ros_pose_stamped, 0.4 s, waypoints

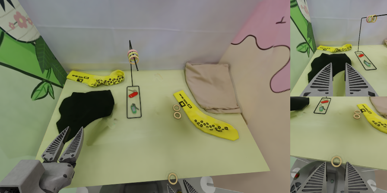R 235 -119 41, 54 9 -84, 17 -99 0, 56. L 419 244 151, 91 -5 -41, -5 -100 0, 37. Base. Head 0 54. Camera 289 33 586, 53 -8 -85, -6 -100 6
right_pose: {position: {x: 0.2345, y: -0.1191, z: 0.0412}, orientation: {x: -0.955, y: -0.081, z: -0.285, w: 0.025}}
right_gripper: {position: 0.0557}
left_pose: {position: {x: 0.4194, y: 0.2439, z: 0.1509}, orientation: {x: 0.839, y: -0.022, z: 0.543, w: 0.014}}
left_gripper: {position: 0.0371}
base: {forward: 0.0000, left: 0.0000, turn_left: 0.000}
head: {pan: 0.000, tilt: 0.939}

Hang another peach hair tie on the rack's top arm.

right_pose: {position: {x: 0.2529, y: -0.1204, z: 0.0241}, orientation: {x: -0.955, y: -0.083, z: -0.284, w: 0.020}}
right_gripper: {position: 0.0578}
left_pose: {position: {x: 0.4195, y: 0.2437, z: 0.1508}, orientation: {x: 0.839, y: -0.022, z: 0.543, w: 0.015}}
left_gripper: {position: 0.0378}
base: {forward: -0.0002, left: -0.0002, turn_left: 0.000}
head: {pan: 0.000, tilt: 0.936}
